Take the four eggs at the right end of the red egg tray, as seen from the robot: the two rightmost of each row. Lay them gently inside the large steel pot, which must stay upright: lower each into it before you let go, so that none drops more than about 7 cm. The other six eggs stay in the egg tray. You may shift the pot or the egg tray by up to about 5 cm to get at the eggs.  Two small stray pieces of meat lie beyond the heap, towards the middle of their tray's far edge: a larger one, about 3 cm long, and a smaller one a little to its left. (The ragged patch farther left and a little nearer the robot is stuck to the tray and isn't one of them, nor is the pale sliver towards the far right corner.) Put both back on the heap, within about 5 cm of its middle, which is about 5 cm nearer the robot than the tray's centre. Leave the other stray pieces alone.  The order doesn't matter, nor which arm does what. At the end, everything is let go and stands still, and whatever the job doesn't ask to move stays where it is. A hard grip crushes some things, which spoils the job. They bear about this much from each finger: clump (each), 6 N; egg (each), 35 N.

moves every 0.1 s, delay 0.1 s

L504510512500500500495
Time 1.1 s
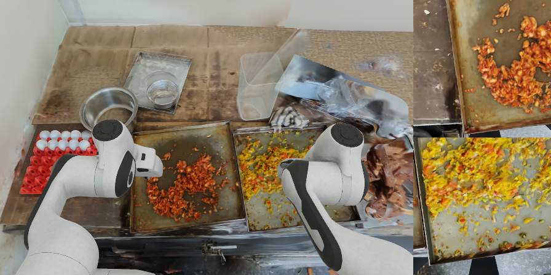C560 R575711330498600502600502495079e569628212 L439715335498600498600502496079e435627222

L508520524500501500495
L515536541500502500495
L520549554498502500495
L524558564497502499495
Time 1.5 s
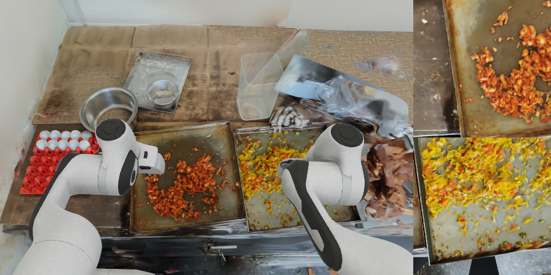C560 R575711330498600502600502495078e569628212 L441719340498600502600502495068e436625229

L526563570496502499495
L527566573496502499495
L528567574496502498495
L528567574497502498495
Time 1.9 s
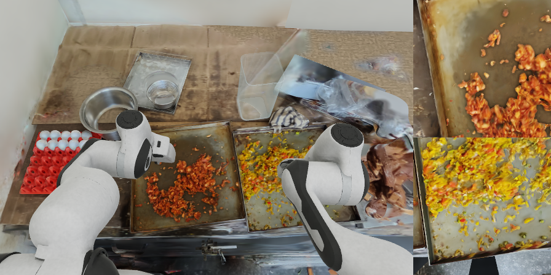C560 R575711330498600502600502495078e569628212 L447733357498600502600502490055e437621256

L527566574497502499495
L527566574498502499495
L526566574498502499495
L525564572499502500495
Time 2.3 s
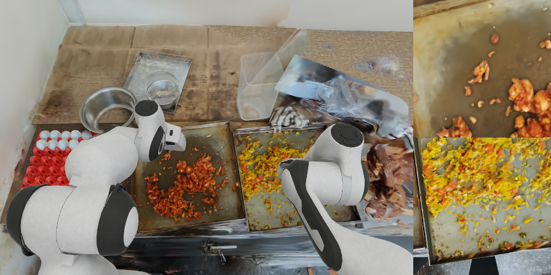C560 R575711330498600502600502495078e569628212 L456752378501600500599500487039e441629287

L523563570499501500495
L517547551499500501495
L510532534499500501495
L505518519
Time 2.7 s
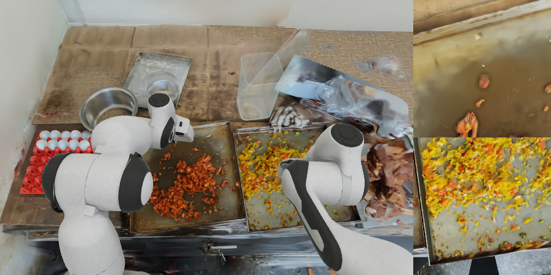C560 R575711330498600502600502495078e569628212 L461764392501600499599499485030e443638304

L502508510500499501496
L501504505
L500504503
L500505502499499501505
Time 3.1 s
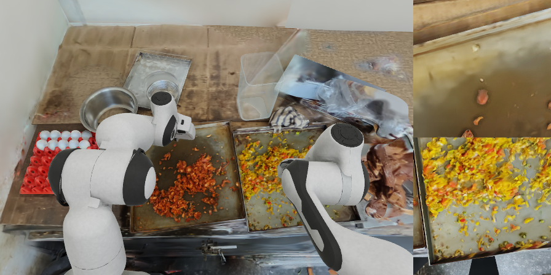C560 R575711330498600502600502495078e569628212 L462766395501600500599499485026e444641307

L500505501
L500504500
L500502500
hold
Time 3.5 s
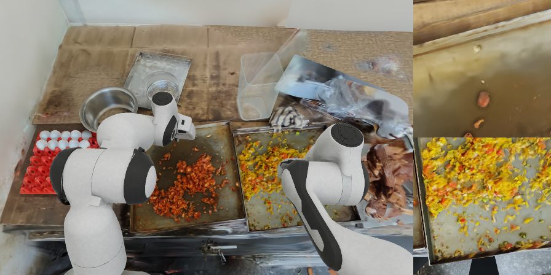C560 R575711330498600502600502495078e569628212 L462768396500600499599500486028e444642308

hold
L500498499
L500498499
L500499499
